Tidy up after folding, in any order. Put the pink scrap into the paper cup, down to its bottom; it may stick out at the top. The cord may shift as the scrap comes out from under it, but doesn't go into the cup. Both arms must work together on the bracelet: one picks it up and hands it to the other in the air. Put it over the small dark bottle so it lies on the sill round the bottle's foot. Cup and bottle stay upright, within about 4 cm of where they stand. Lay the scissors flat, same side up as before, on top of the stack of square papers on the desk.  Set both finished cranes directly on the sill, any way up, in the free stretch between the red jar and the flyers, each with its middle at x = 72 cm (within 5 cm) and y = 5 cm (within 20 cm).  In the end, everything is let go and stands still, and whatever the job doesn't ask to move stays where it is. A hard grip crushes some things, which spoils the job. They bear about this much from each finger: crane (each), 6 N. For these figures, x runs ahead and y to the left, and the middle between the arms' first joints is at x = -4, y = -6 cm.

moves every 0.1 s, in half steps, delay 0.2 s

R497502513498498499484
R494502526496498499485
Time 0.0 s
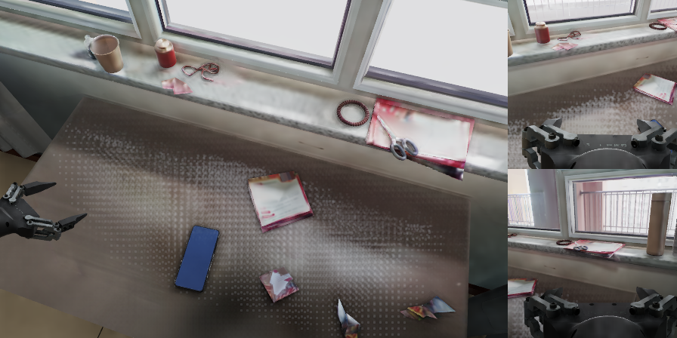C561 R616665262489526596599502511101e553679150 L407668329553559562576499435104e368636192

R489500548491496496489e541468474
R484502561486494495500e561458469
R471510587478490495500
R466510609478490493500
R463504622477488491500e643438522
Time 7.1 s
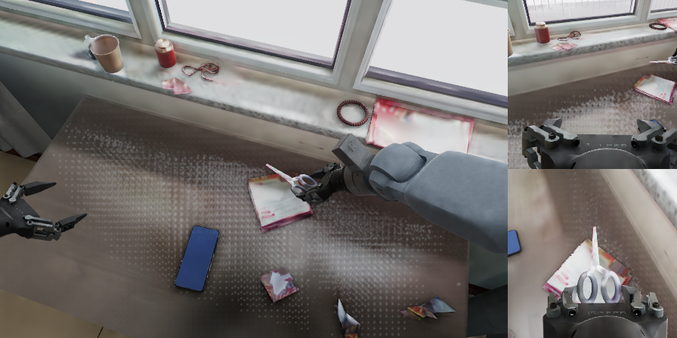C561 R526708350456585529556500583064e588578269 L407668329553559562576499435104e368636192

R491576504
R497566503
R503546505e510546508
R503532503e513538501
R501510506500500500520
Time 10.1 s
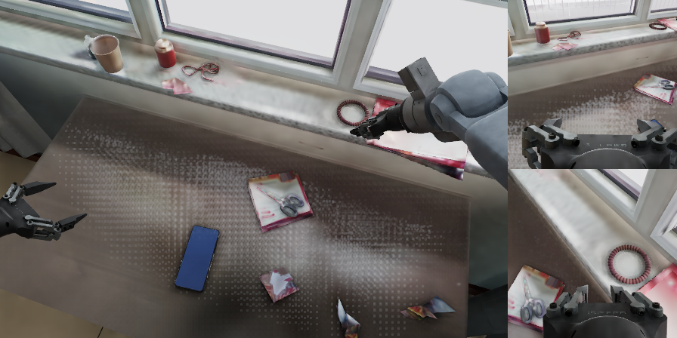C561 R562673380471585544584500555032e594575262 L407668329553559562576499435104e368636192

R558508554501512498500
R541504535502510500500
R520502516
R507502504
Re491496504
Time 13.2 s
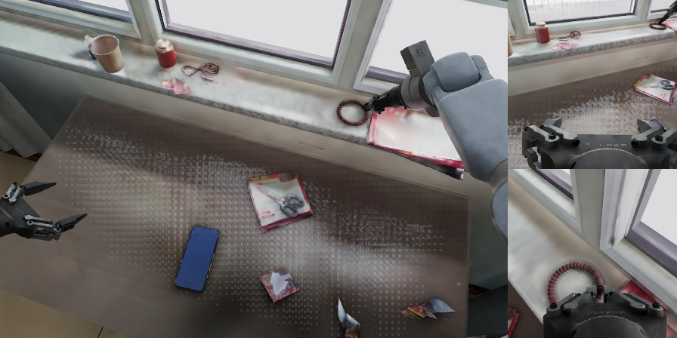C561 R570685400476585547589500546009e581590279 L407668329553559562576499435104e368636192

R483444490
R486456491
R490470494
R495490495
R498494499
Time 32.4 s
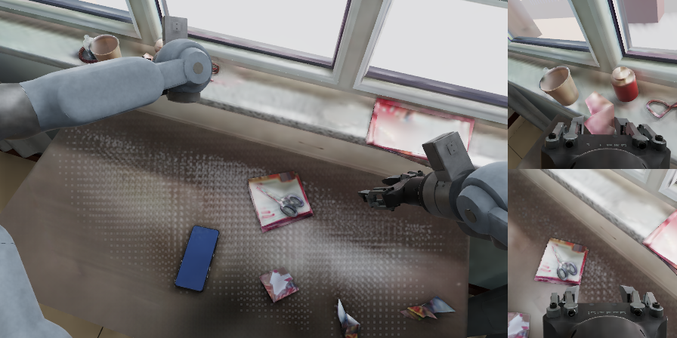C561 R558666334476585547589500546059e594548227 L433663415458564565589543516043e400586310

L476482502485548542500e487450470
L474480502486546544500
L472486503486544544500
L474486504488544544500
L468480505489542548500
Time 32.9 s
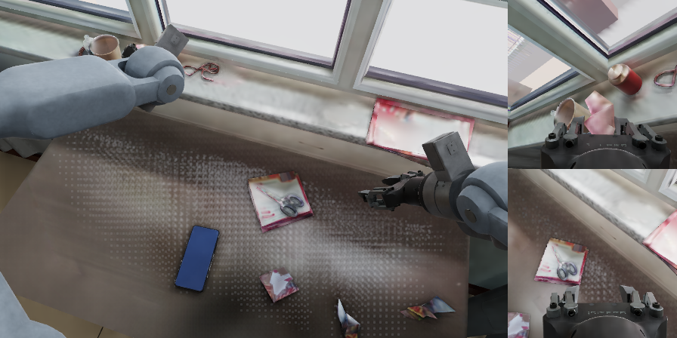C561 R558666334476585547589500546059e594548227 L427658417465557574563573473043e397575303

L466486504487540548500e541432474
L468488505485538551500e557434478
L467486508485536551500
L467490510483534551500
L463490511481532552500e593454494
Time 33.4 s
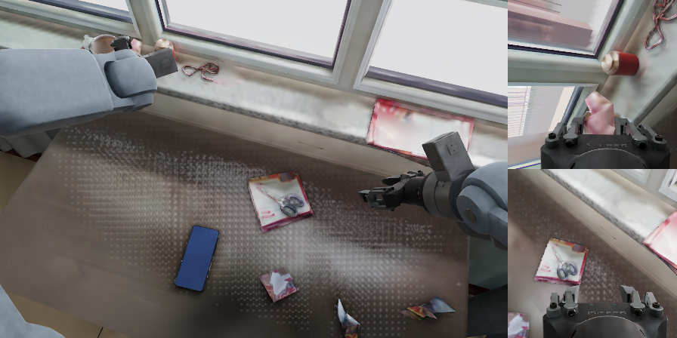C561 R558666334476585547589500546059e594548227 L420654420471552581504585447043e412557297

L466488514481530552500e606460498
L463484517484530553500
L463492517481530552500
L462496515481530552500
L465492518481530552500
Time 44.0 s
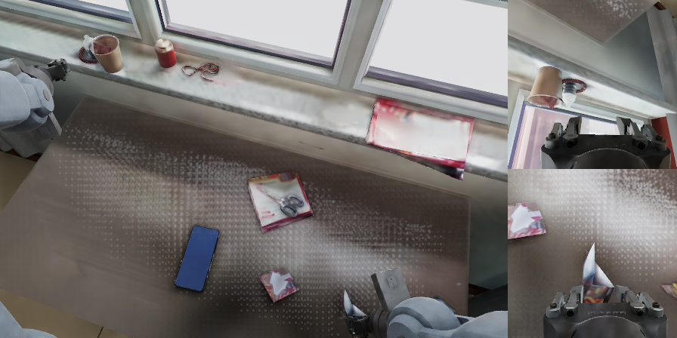C561 R555713276496599516597500523045e602563240 L381651405470551581406500466050e419544286

R489462577510504500500
R485448600510504500500
R480440614512506499500
R477434622514508499500
R477436620514508499500e481492517
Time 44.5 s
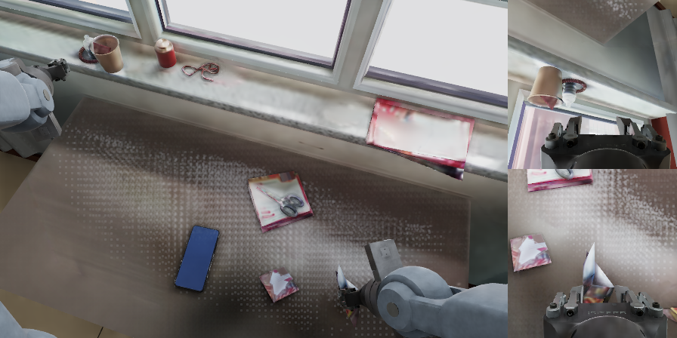C561 R550703294496597523598500518045e598560242 L381651405470551581406500466050e419544286

R477436622515506501500e486498518
R477438619513506501500
R477436620513508501500
R477436620513508501500
R477436620512508499500e477506534
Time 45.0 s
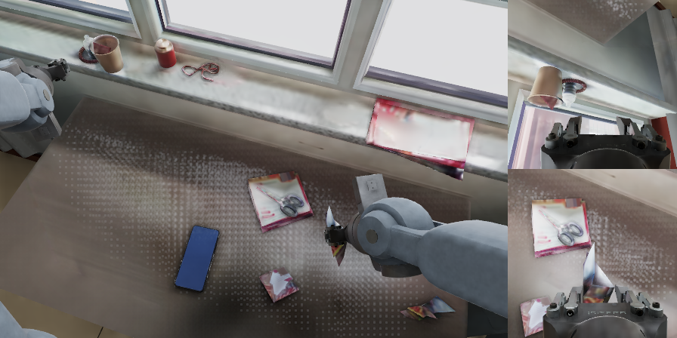C561 R544688323497594533599499512045e592557248 L381651405470551581406500466050e419544286

R477438620512508499500e480514538
R473444621513508503500
R474450625513508501500
R473460628513508501500
R471466630515508501500e484556563
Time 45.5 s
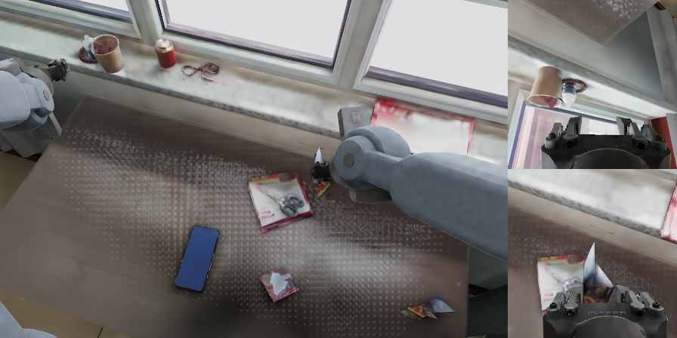C561 R537674352499591542600499506045e584560258 L381651405470551581406500466050e419544286

R473476630513508501500e489574568
R469486629511510504500
R472488632513510503500
R472488632513508501500e454576566
R479504618511508502500e463590562
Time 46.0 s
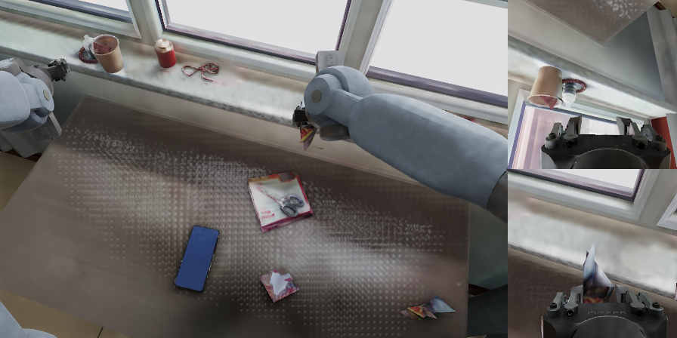C561 R529669383501586551600499499045e575573274 L381651405470551581406500466050e419544286

R477524602507508504500
R486540571504504501500
R491546549e478572530
R502540526e500562518
R496534509
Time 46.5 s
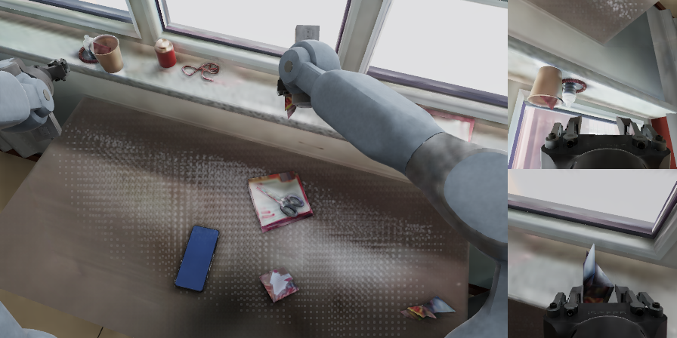C561 R524677405503583556600499496045e566589286 L381651405470551581406500466050e419544286

R497510505500502502511
R497500503500500502511
R497496503502500500509
R499496502e504510501
Re504510501
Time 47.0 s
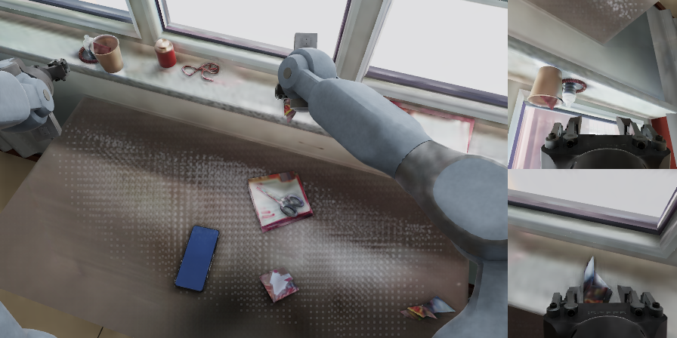C561 R524680406503583556600500495055e566595288 L381651405470551581406500466050e419544286

hold
hold
hold
hold
hold
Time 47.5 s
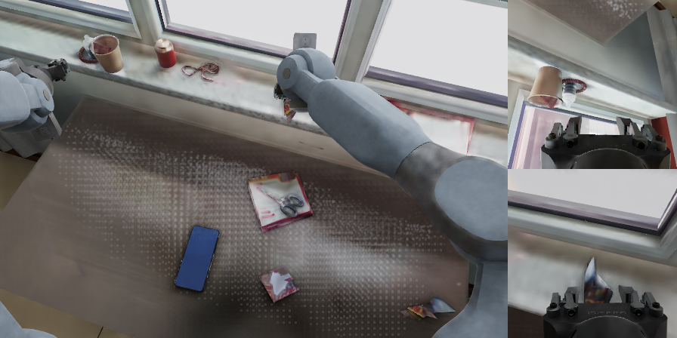C561 R524679406503583556600500496056e566596287 L381651405470551581406500466050e419544286

hold
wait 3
R501480485
R499458471
R507434449500504502500
R514430427499508502500
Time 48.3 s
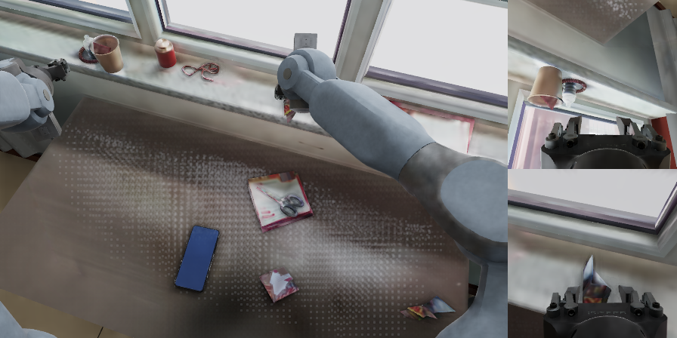C561 R525676403504583556600499495056e571594285 L381651405470551581406500466050e419544286

R544458409499516502500e584482454
R563490401499522502500e593508449
R571522391495526503500
R566526390495526503500
R567528392497528503500e574526448
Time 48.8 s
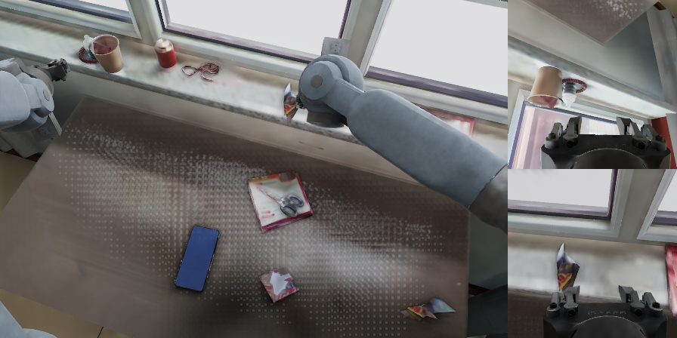C561 R540668381512584553597501476056e588590274 L381651405470551581406500466050e419544286

R569532391497528503500e572534446
R556546390495526505500
R556548390495528503500
R556556388495528503500
R554560389495528503500
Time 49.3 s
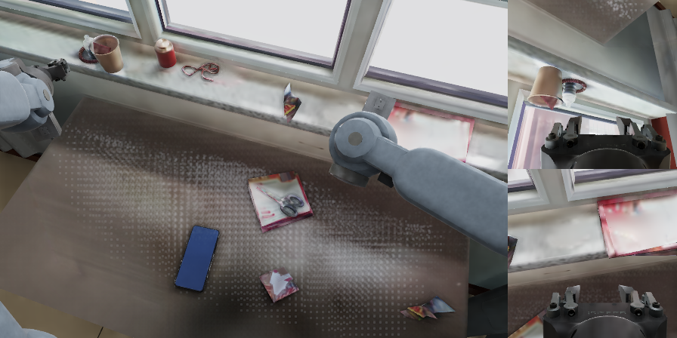C561 R558677354524586546587503450056e605595260 L381651405470551581406500466050e419544286

R556560388494528501500
R556558390494528501500
R556556390495528503500
R556556390495530503500
R556558390497530503500
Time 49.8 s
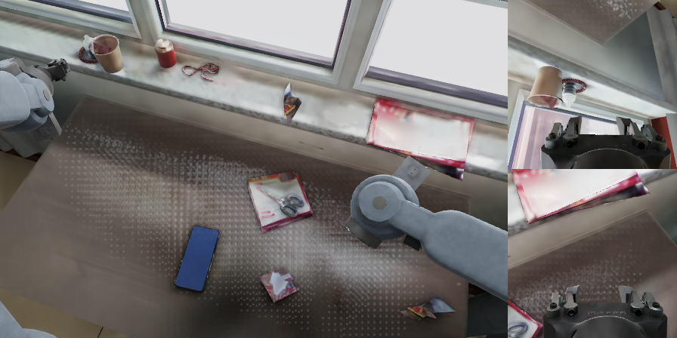C561 R576692324534588534567502426056e617600244 L381651405470551581406500466050e419544286

R558558390497528503500
R558558388495528503500e526510428
R558556388495530503500e522508429
R554550399495528503500
R552548406497526503500
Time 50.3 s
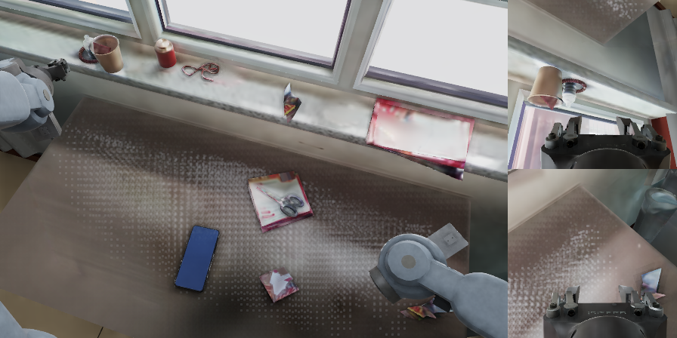C561 R590705299539590522547502412056e623605228 L381651405470551581406500466050e419544286

R535536432498518500500
R520524452496512501500
R511514475499506502500
R510510481500504502500
R507508486500504500500
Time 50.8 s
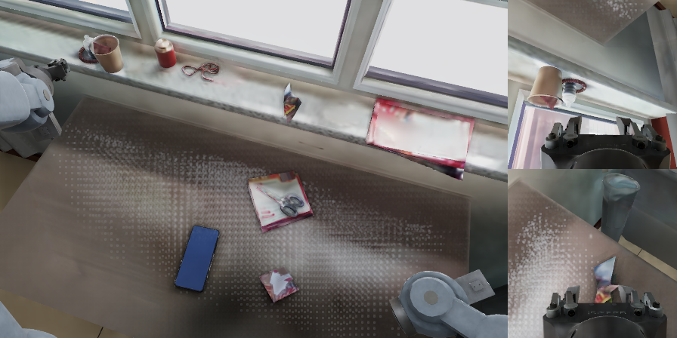C561 R599713283540590514533500406056e626607215 L381651405470551581406500466050e419544286

R505508486e500496498
R503506493
hold
hold
hold
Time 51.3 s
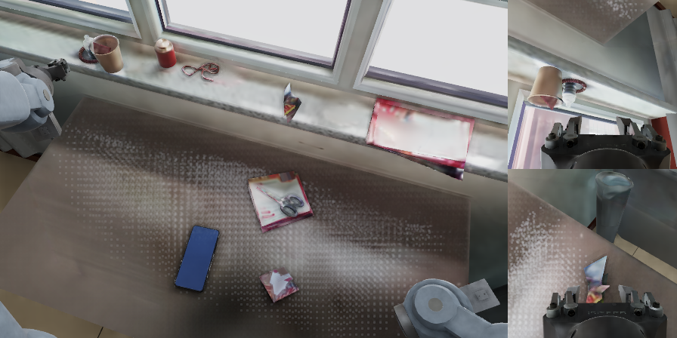C561 R600714281540590513531500405056e626608213 L381651405470551581406500466050e419544286

R514516509
R529534518
R536546512
R533548509
R521540501
R510530500
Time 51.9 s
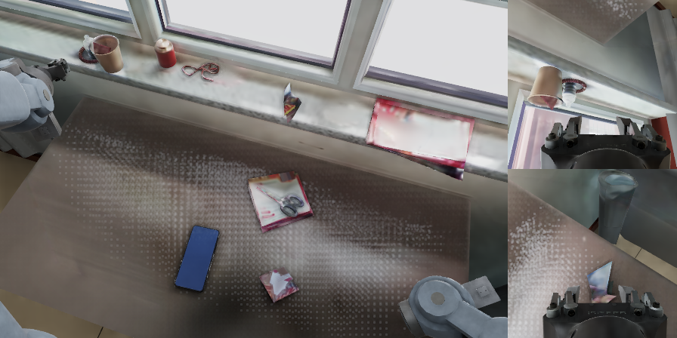C561 R605722284540591514532501405056e626609214 L381651405470551581406500466050e419544286

R504516499498502500477
R504506499498502500477
R502502501500500500483
R500500502500500500495
hold
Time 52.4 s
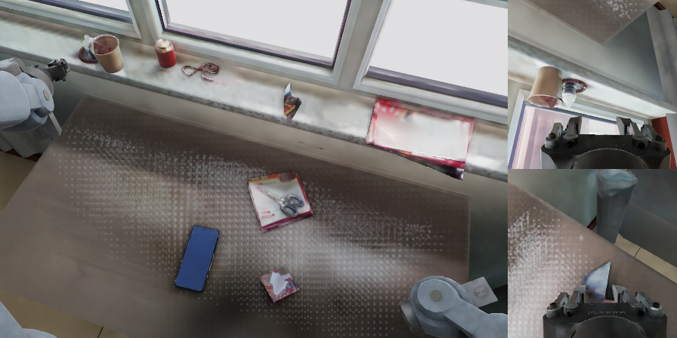C561 R606725284540591513531500405035e626610215 L381651405470551581406500466050e419544286

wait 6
R500480500
R500460500
R500440510
R501432514
R504444516
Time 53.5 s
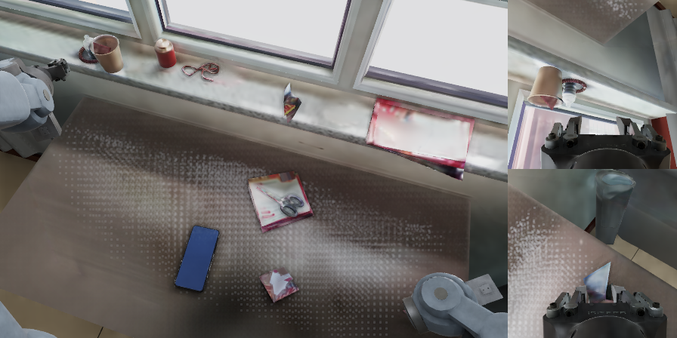C561 R607719284540591512530499405035e626609214 L381651405470551581406500466050e419544286

R501462512
R499482504
R499492502
hold
hold
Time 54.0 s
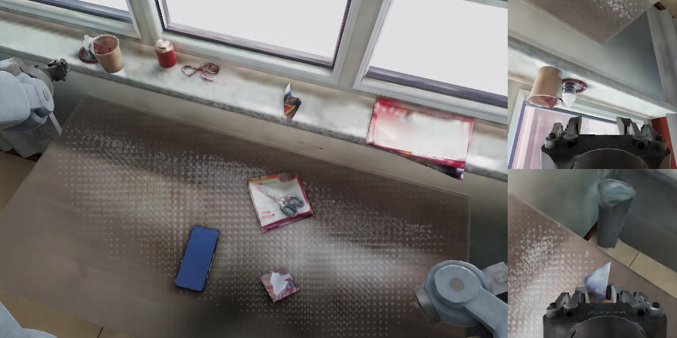C561 R607711287540591513531500405035e626606211 L381651405470551581406500466050e419544286

hold
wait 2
R495490514500492500500
R488480527500486500500
R474460555502476500500
R465446576501466498500
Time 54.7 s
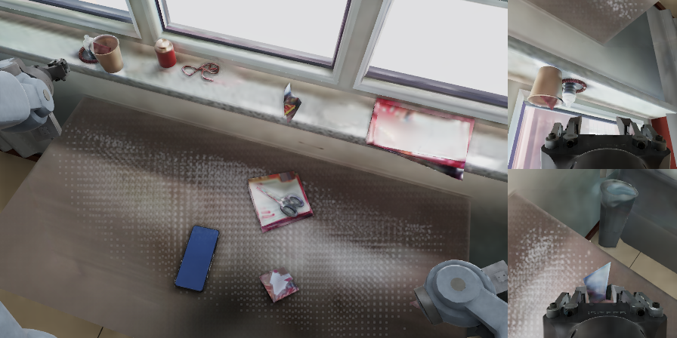C561 R606709289539591514535500406035e626605212 L381651405470551581406500466050e419544286

R460432594503458497500
R458426600504454499500
R457422605504454499500
R457422605504456499500
R455424607504456499500
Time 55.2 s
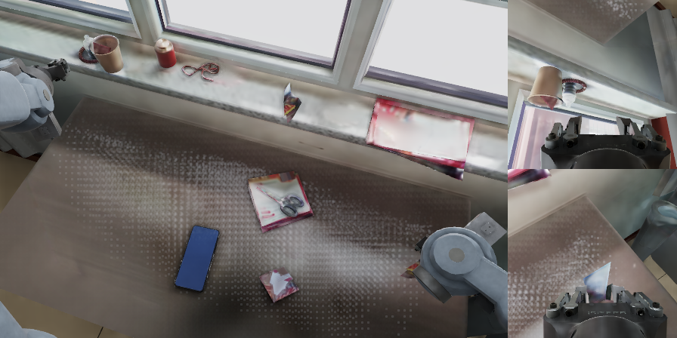C561 R594693310531591529568500427035e624599221 L381651405470551581406500466050e419544286

R457424607504456499500
R456430609504454499500
R454438611504454499500
R453452616504454499500
R452460620504454499500
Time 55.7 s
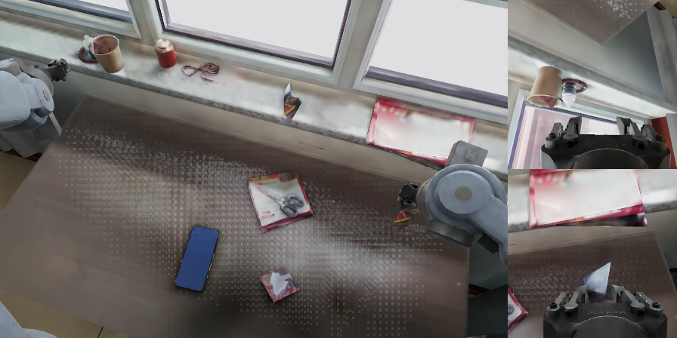C561 R581676337515590541593501463035e619591233 L381651405470551581406500466050e419544286

R452478620502456500500
R453488622502458500500e421416584
R453498622502458500500e378366592
R466488627504456493500e358384597
R470486634504454493500e362442602
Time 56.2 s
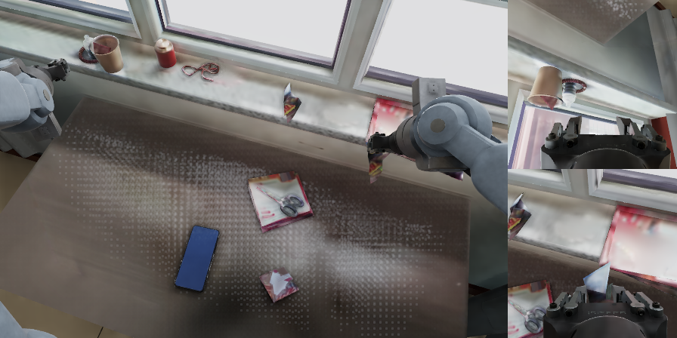C561 R564671365494589545600503506035e604583253 L381651405470551581406500466050e419544286

R464488634505454495500e379498605
R471504622503464497500
R474522609503472497500
R486542579503484497500
R493550557504494499500
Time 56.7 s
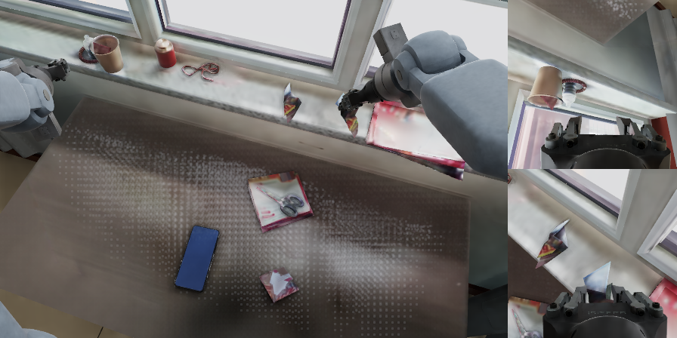C561 R551673396479589541589501545035e578578276 L381651405470551581406500466050e419544286

R502544526
R501532512
R501514506500500498521
R500508502500500498522
R500502502500500500516
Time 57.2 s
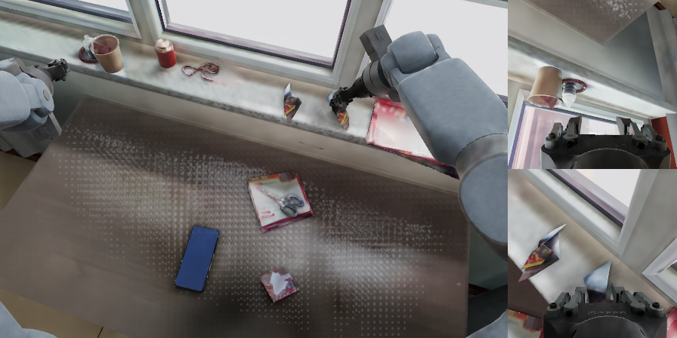C561 R551681401478588542589500546040e572587283 L381651405470551581406500466050e419544286

R500500502500500500505
R499500502e492496502
R498502500
hold
hold
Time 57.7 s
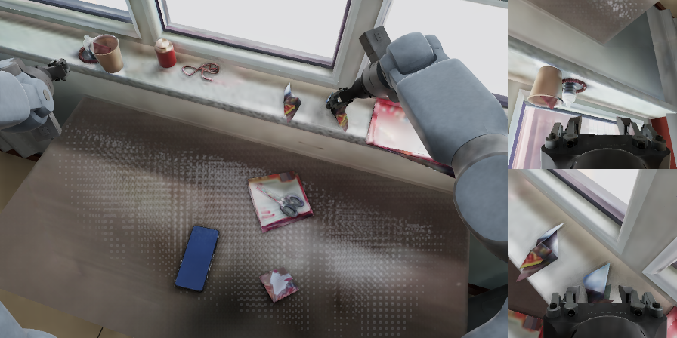C561 R551681401479588541589500546056e571587283 L381651405470551581406500466050e419544286

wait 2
R506478490
R509458479
R519432459
R521422440
R508432410
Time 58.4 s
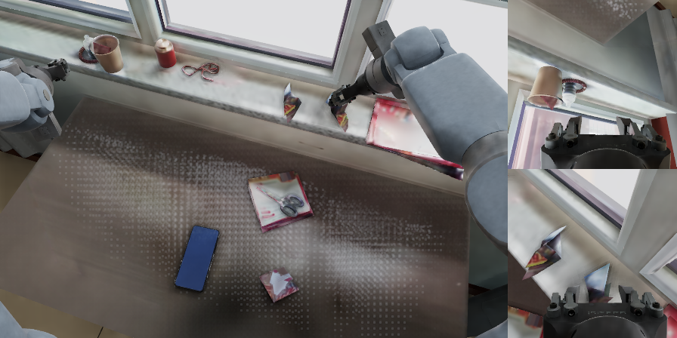C561 R553674397479588542589499546056e574580278 L381651405470551581406500466050e419544286

R498450387
R487470386e525416416
R487478400e506426429
R496490431
R502494456
